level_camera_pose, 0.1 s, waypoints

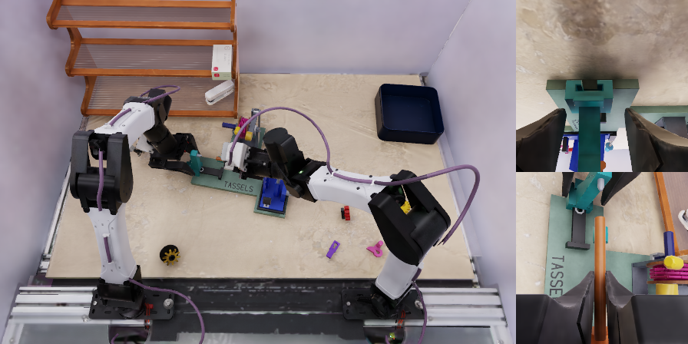R -45 840 493, -81 44 38, 17 -45 88, 10. L -179 925 536, 26 97 -4, 19 -1 98, 58. Camera 966, 1 88 48, 100 -1 0
R489710373419544538517455588010 L455731384526597496519499598058

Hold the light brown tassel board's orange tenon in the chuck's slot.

R489710373419544538517455588000 L454734384524597495520500598058
